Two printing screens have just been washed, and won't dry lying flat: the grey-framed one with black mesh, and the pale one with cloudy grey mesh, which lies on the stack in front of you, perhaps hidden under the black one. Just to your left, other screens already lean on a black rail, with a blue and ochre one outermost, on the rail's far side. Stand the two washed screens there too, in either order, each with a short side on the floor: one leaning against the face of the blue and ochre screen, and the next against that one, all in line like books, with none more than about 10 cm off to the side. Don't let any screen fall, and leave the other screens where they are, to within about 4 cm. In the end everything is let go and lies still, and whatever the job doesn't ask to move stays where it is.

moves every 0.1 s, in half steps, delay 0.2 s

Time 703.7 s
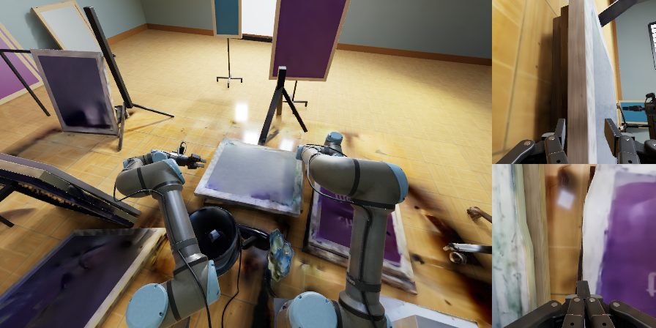C546 R616741450500600500597500477000 L441747487592535516536407491050

L531510506500500500537
L531510506500500500523
L531510506500500500509
L530504508
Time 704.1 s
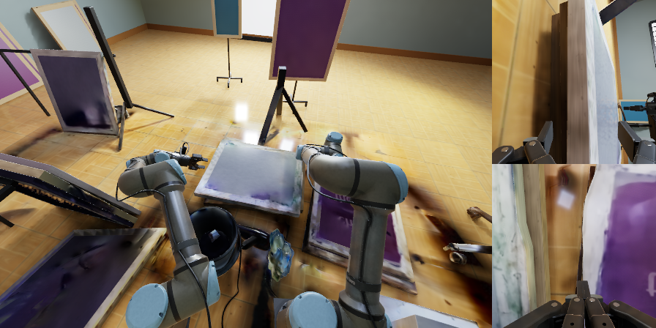C546 R616741450500600500597500477000 L446750488592535515537407492088

L527508508
L519506504
L518506502
L518506502
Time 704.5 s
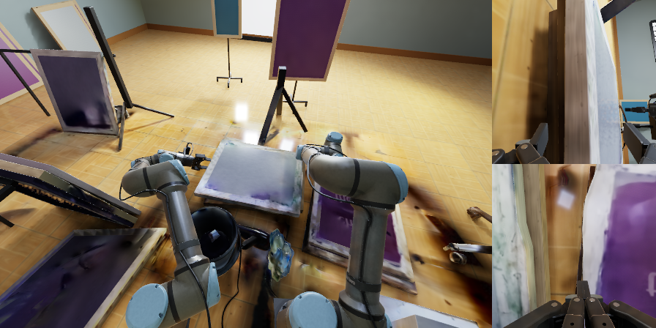C546 R616741450500600500597500477000 L451750489592535515537407491087

L519504506
L517506503
L516506501
L514504503
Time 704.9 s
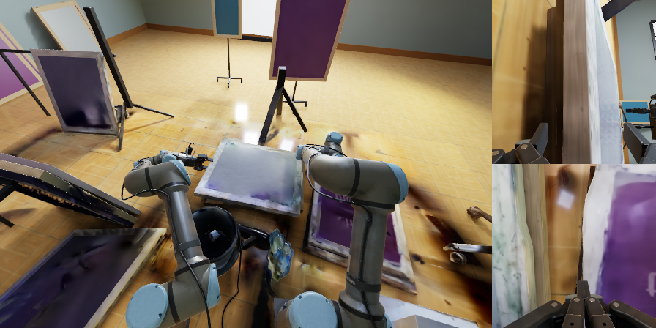C546 R616741450500600500597500477000 L454751489592535515537407491087

L512504504
L511504502
L511502502
L511502502
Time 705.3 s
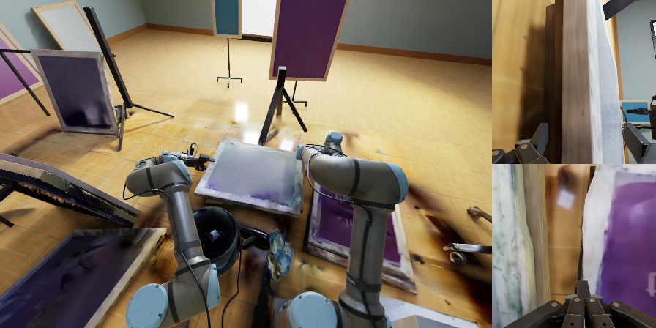C546 R616741450500600500597500477000 L456752490592535515537407491087

L509502503
L507502503
L506502501
L506500501
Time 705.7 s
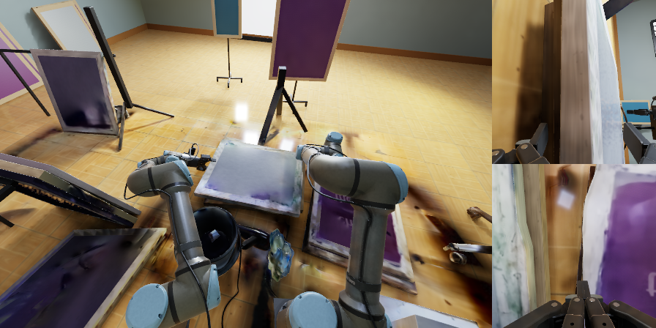C546 R616741450500600500597500477000 L458753490592535515537407491087

L506502501
L506502501
L506502501
L506502501
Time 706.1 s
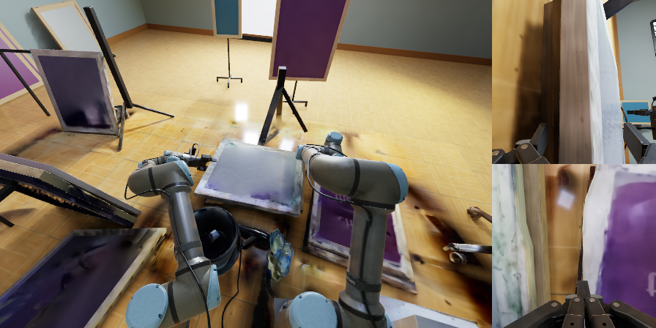C546 R616741450500600500597500477000 L459753490592535515537407491087

L506502501
L506502501
L506502501
L506502501
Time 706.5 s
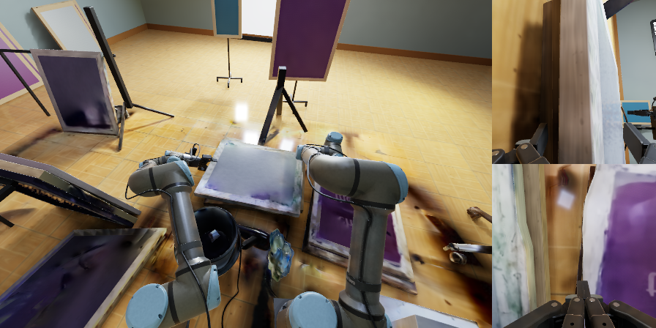C546 R616741450500600500597500477000 L460753491592535515537407491087

L506502501
L506502501
L504502499
hold
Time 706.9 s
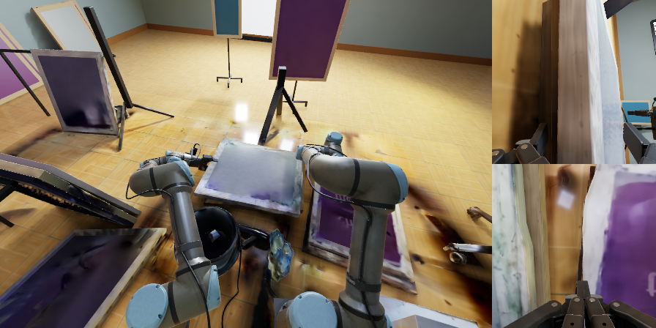C546 R616741450500600500597500477000 L461753491592535515537407491087

hold
hold
hold
L500500500500500500460
L500500500500500500460
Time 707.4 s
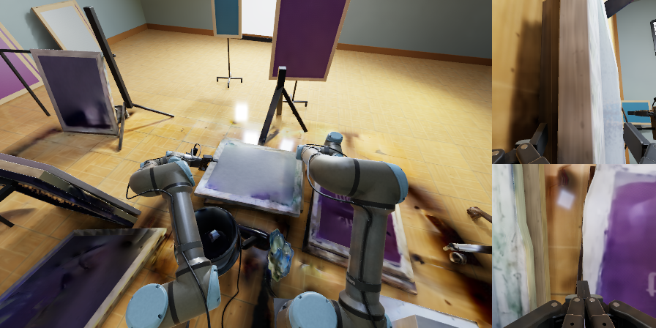C546 R616741450500600500597500477000 L461754491592535515537407491087

L500500500500500500460
L500500500500500500460
L500500500500500500460
L500500500500500500460
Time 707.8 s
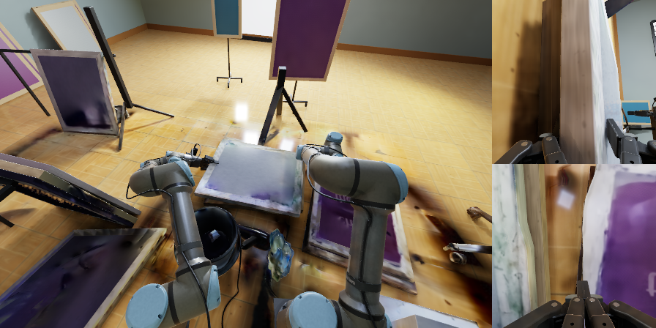C546 R616741450500600500597500477000 L461754491592535515537407491054

L500500500500500500460
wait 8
L498488501
L498476501
L497464499
L497458502
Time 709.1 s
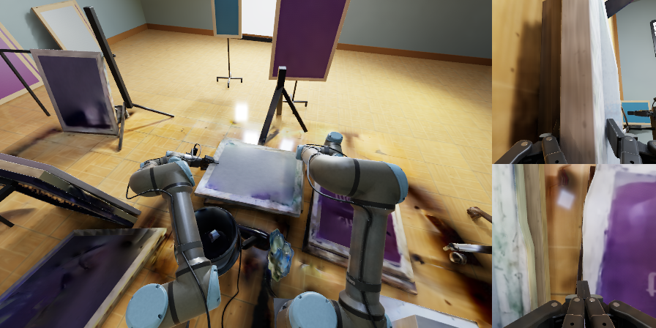C546 R616741450500600500597500477000 L461753490592535515536407491053

L497458502
L497460502
L497460502
L496460501
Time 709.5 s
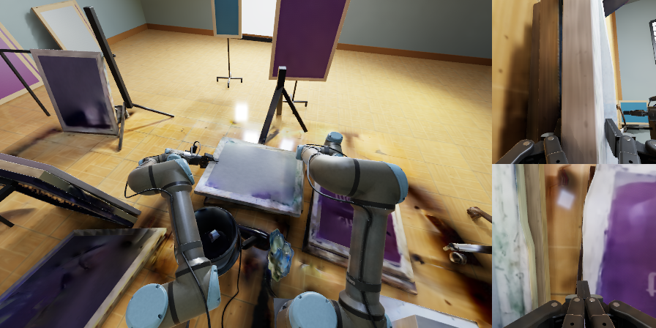C546 R616741450500600500597500477000 L461747490592535515536407491050

L496460501
L496460501
L494460502502498499490
L494458502
